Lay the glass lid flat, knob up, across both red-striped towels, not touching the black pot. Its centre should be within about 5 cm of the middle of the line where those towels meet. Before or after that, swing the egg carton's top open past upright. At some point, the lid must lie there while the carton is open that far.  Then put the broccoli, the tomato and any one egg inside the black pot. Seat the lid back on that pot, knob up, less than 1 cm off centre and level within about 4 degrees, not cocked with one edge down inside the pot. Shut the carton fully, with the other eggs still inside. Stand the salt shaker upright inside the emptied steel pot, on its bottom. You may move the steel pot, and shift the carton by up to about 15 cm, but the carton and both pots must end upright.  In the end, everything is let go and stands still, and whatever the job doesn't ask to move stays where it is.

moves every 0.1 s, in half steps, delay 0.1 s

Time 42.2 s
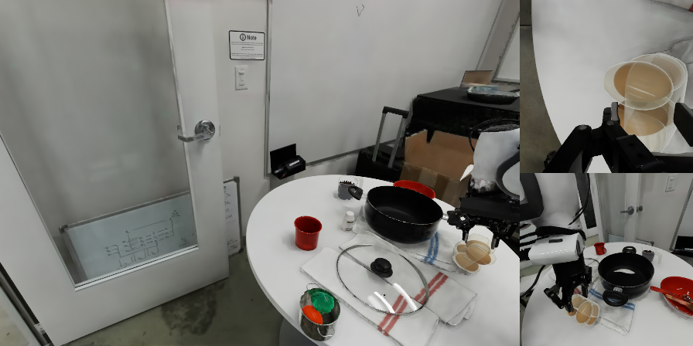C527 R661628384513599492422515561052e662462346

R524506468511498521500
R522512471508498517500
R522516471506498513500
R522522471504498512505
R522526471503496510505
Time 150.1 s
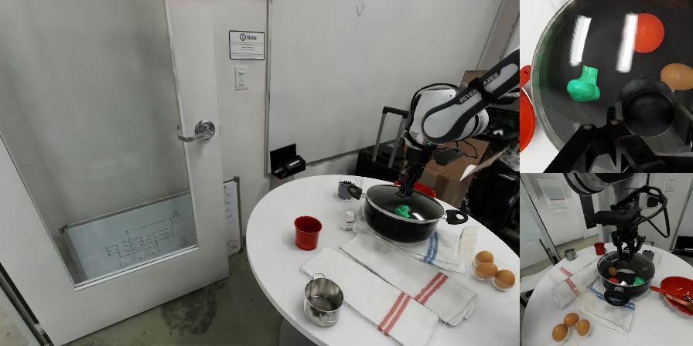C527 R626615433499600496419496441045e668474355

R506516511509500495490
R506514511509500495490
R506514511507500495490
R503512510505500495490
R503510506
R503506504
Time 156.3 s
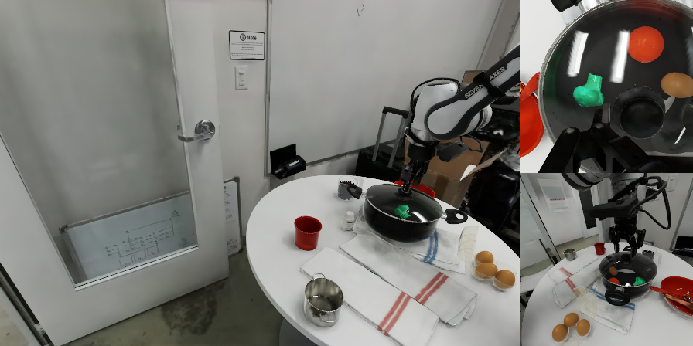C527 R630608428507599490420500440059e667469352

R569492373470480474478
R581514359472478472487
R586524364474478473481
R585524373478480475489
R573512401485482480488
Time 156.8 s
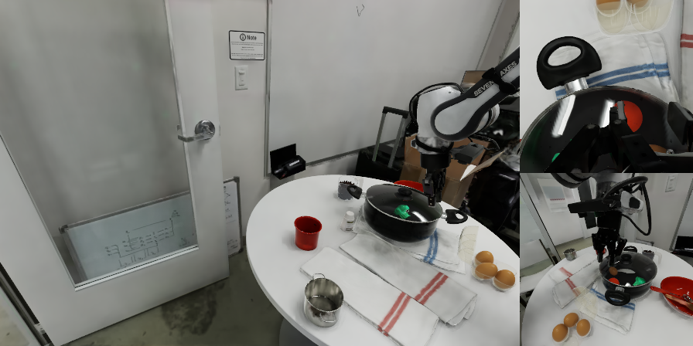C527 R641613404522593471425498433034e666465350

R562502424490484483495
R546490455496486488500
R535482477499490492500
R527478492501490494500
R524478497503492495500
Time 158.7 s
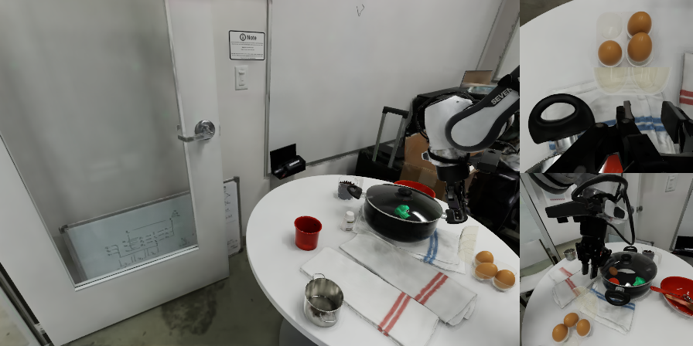C527 R647612396531590470430500429030e666462347

R498506502
R498506502
R498504502
R498504502
hold
hold
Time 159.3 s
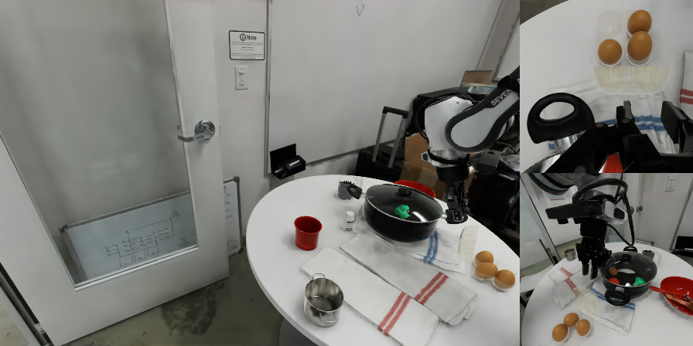C527 R647613396530590470430500429030e666462347

hold
hold
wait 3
R500514500
R500532502
R500548502
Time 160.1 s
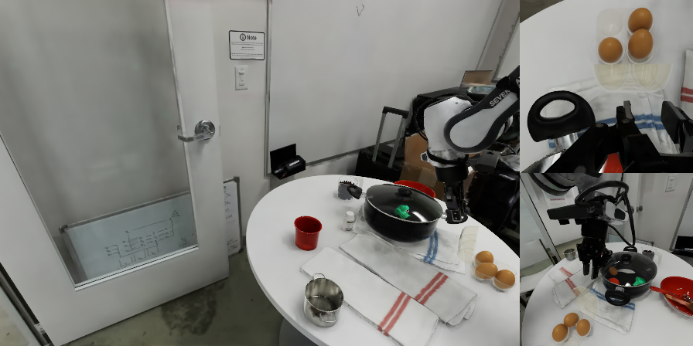C527 R647615396530590470430499429030e665464349

R501560506
R501556506
R501550508502498500500
R499532508
R499516508
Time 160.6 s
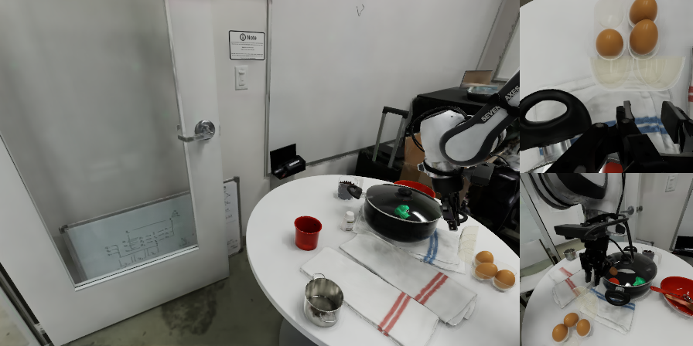C527 R647624396530590469430499428030e664469351

R508500499
R517488490
R529478478
R539470464
R549462450
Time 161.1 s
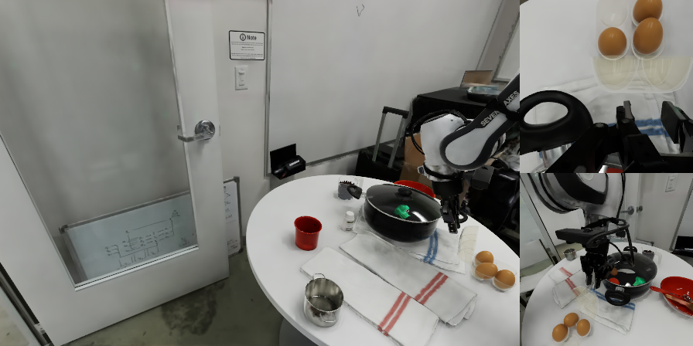C527 R649624395530590469430499428030e665469351

R556458441
R544462451
R529468465
R517474477
R510480484
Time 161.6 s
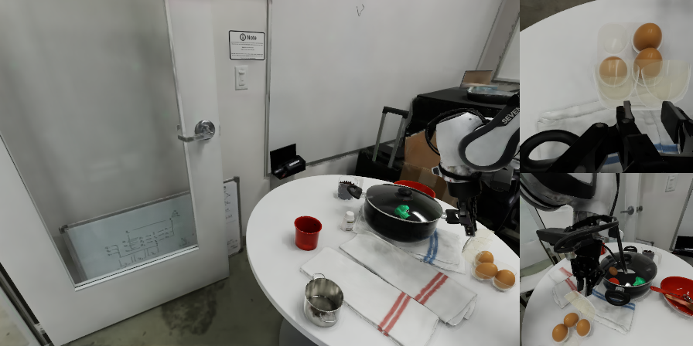C527 R656621389531590469430499428030e667464349

R508482489
R507484489
R507484491
R505488495
R504492497
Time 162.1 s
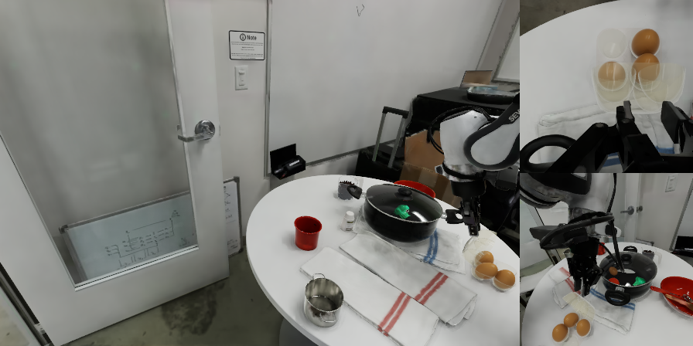C527 R656619388530590470431500428030e667462348

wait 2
R498504502
R498504502
R498504502
R498504502
R498504502
R498504502
R498504502
R498504502
R511504490
R523504477
R541508460
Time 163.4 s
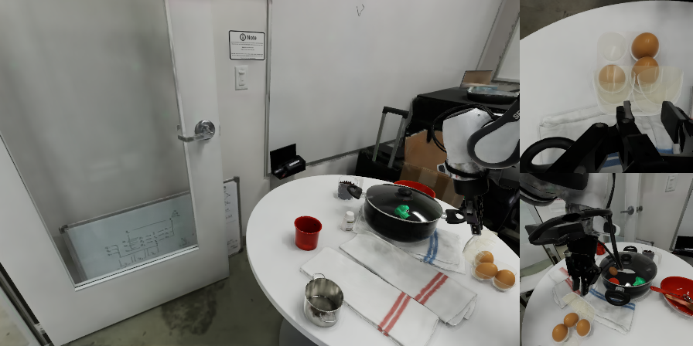C527 R658619387530591470431500428030e668461348

R553510448
R558516441
R556518441
R551524444
R545530449
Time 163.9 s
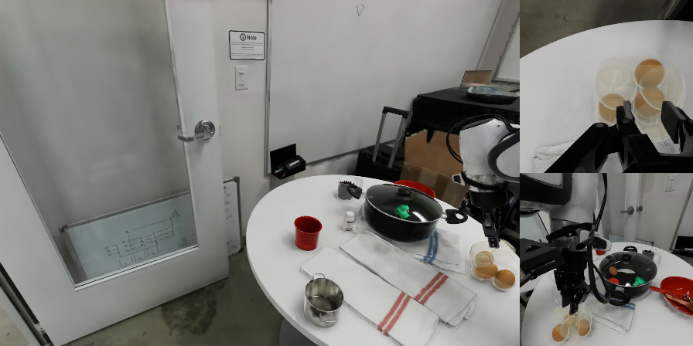C527 R668625377530590470431499427030e669461349

R540536456
R537542460
R528540472
R521534479
R512526488
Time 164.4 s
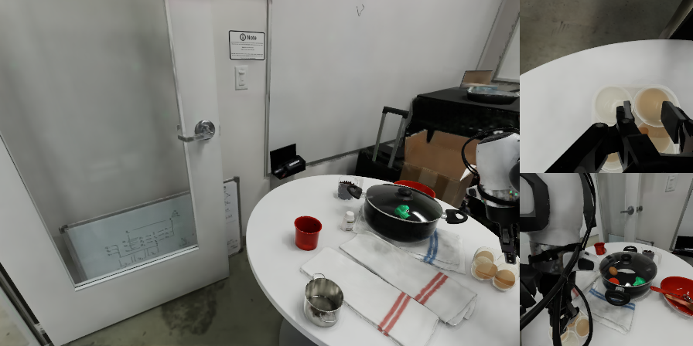C527 R673631371530591470431499427030e670464350

R507522495
R504514499
R502508502
R503506504
R503506504
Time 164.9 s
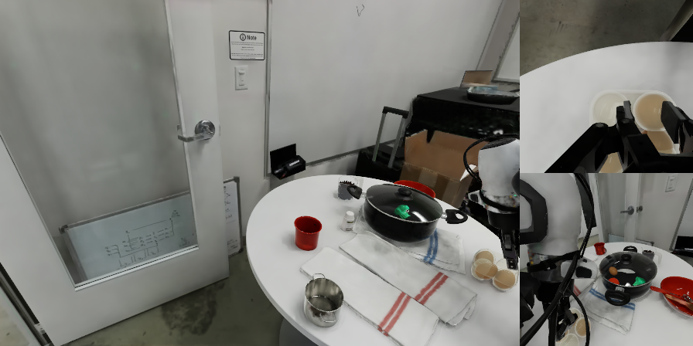C527 R674633370530591470431499428030e669466351

R503506504
R503506504
R503506504
R503506504
R503506504
R503506504
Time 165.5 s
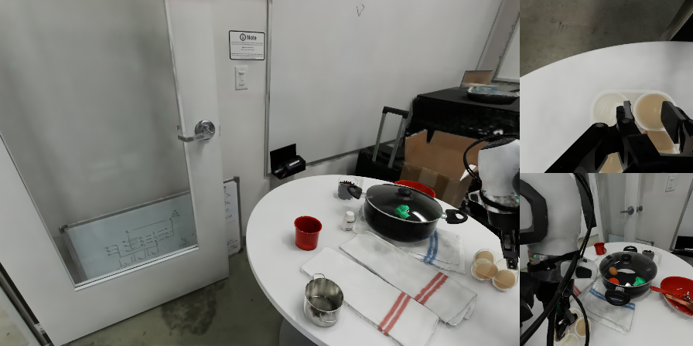C527 R674633370530591470430499428030e669466351

R502506502
R500506502
R500506502
R500506502
R500506502
R500478502500498500500
R500450502500496502500
R484406512501478508500
R467366521500462514500
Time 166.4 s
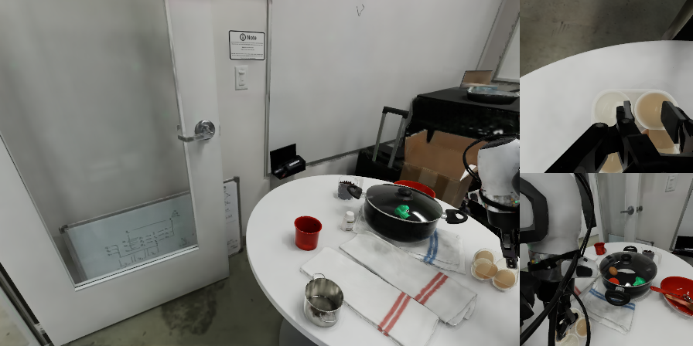C527 R674632372530591472432500426030e669463349

R428358537499446518500
R397364545497436521500
R375398556497436521508
R368432563497438519508
R365462574494440517509
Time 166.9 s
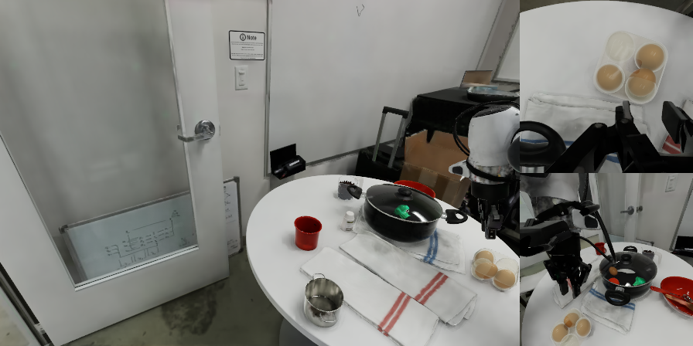C527 R653614385525596486463496407038e670454343

R366478580494442515500
R363490586494444515506
R359496589494444515500
R355500591494444515507
R354498594494444515500
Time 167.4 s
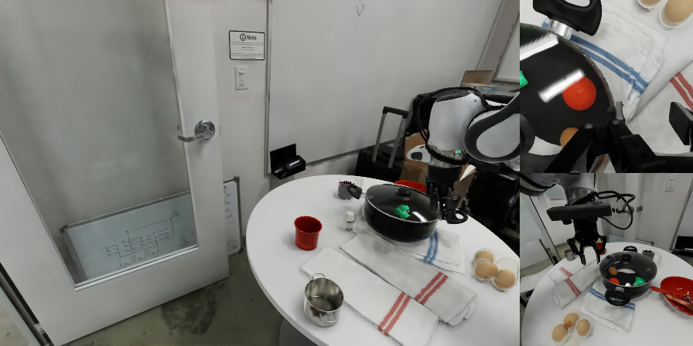C527 R624612403517598495502495400046e665462347

R352498594494444515506
R350496596496444515500
R350498596496442515507
R348498598496442515500
R357506591496442517506
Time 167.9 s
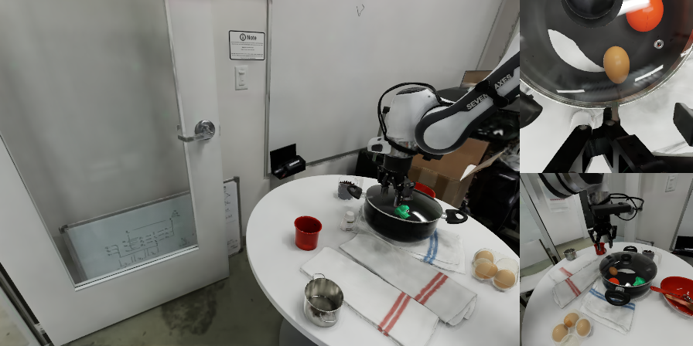C527 R599612419509600500533497406055e661475352

R365510586496444517500
R398522565496456513500
R426528549495468509500
R456520531495480505500
R472504518494488503500
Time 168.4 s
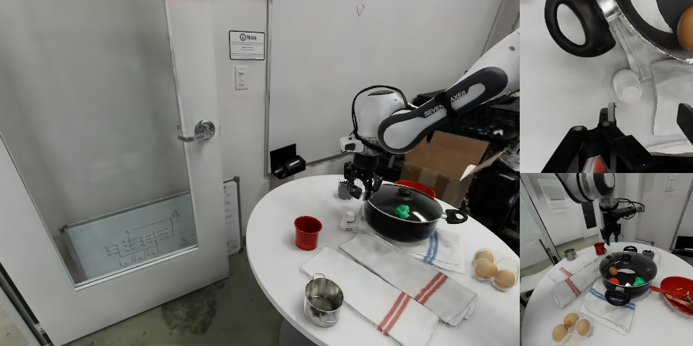C527 R582618430501600502556501417057e656492356

R483488510494492503500
R486478504494494503500
R490474499494494501500
R492474497494494501500
R493478497496496501500
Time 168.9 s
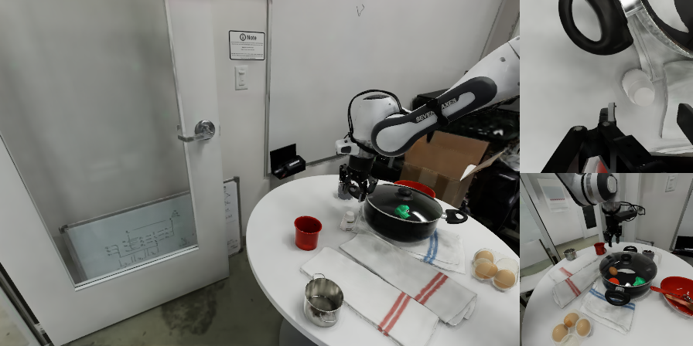C527 R580619431501600501558501418057e654498356

R497486496
R501492496
R505496495
R503496495
R503498495
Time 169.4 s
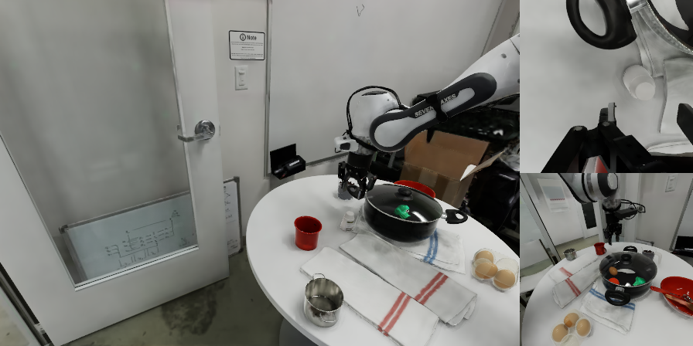C527 R580617432501600500559500419057e655498356

R501498494
R501498494
R501498494
R501498494
R501496496
R502496498
hold
